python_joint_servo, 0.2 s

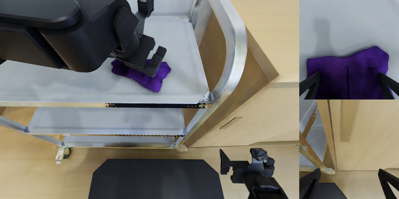R joints 47 9 -7 -120 -4 -1 18, 299 -279 -213, 83 -8 -55, 0 -99 14, 99. L joints 84 -29 -91 132 80 73 -66, 490 56 33, 41 -22 -89, -49 -87 -1, 99. Torso joints 220. Base. Camera 219 27 289, 51 1 -86, 1 -100 0
right.servo_j([0.812, 0.165, -0.116, -2.095, -0.071, -0.023, 0.310])
right.gripper.move(0.099)
left.servo_j([1.458, -0.509, -1.590, 2.297, 1.391, 1.276, -1.144])
left.gripper.move(0.099)
torso.move(0.220)
base.move(0.000, 0.000, 0.000)

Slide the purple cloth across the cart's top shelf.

left.servo_j([1.435, -0.507, -1.612, 2.307, 1.395, 1.272, -1.143])
